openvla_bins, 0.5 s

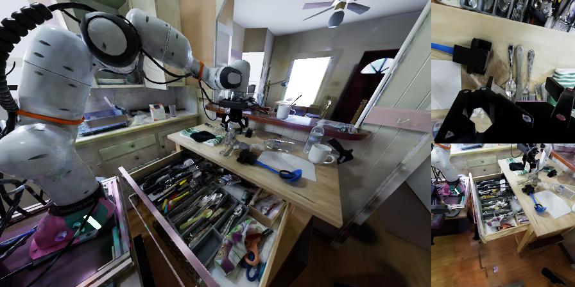R 102 -62 703, -7 92 39, -86 -25 44, 88. Camera 405, 3 -89 -46

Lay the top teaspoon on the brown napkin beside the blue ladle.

128 128 128 128 128 128 255
